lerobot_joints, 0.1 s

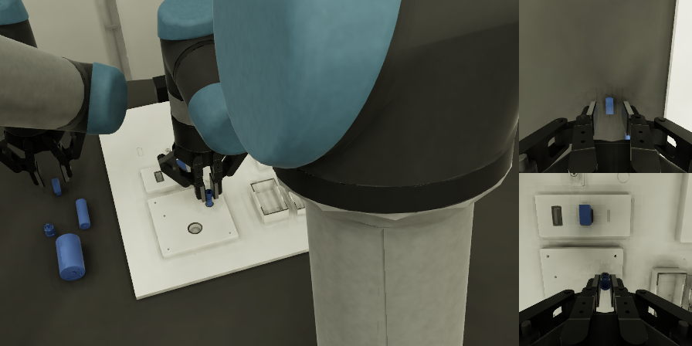R joints -169 -73 118 -135 -90 2, 470 -24 53, 0 0 -100, 15 -99 0, 11. L joints -199 -68 113 -135 -90 -27, 551 205 43, 0 0 -100, 15 -99 0, 29. Camera -126 4 716, 67 -12 -73, -17 -98 0
{"right_j1.pos": -168.8, "right_j2.pos": -72.7, "right_j3.pos": 117.5, "right_j4.pos": -134.9, "right_j5.pos": -90.1, "right_j6.pos": 2.5, "right_grip.pos": 13, "left_j1.pos": -198.6, "left_j2.pos": -68.4, "left_j3.pos": 112.9, "left_j4.pos": -134.6, "left_j5.pos": -90.1, "left_j6.pos": -27.4, "left_grip.pos": 34}

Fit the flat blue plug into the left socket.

{"right_j1.pos": -168.8, "right_j2.pos": -72.5, "right_j3.pos": 117.7, "right_j4.pos": -135.3, "right_j5.pos": -90.0, "right_j6.pos": 2.5, "right_grip.pos": 0, "left_j1.pos": -198.7, "left_j2.pos": -67.8, "left_j3.pos": 113.1, "left_j4.pos": -135.4, "left_j5.pos": -90.1, "left_j6.pos": -27.5, "left_grip.pos": 34}
